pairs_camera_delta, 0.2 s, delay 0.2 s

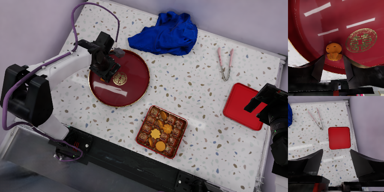R 399 32 499, 49 -48 73, 85 47 -25, 89. L -199 -98 775, 3 11 99, 79 60 -9, 59. Camera 757, 0 -21 -98

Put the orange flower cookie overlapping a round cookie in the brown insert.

R: position x=+0 y=+0 z=+0 | L: position x=+1 y=+0 z=-1 rotation rx=-1.1 ry=+2.1 rz=+0.0 grip=+1
